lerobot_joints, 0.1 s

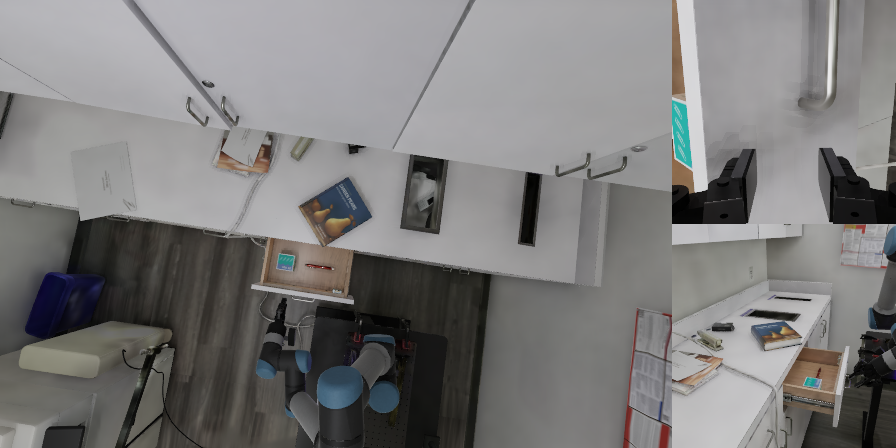R joints -260 -111 -134 -35 45 195, 241 429 -70, 72 -1 -69, -69 1 -72, 33. Camera 479 235 1349, 9 1 -100, 13 -99 0
{"j1.pos": -260.4, "j2.pos": -111.2, "j3.pos": -134.3, "j4.pos": -35.0, "j5.pos": 44.8, "j6.pos": 194.6, "grip.pos": 39}

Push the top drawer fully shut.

{"j1.pos": -262.1, "j2.pos": -112.7, "j3.pos": -134.2, "j4.pos": -31.9, "j5.pos": 44.5, "j6.pos": 192.3, "grip.pos": 40}
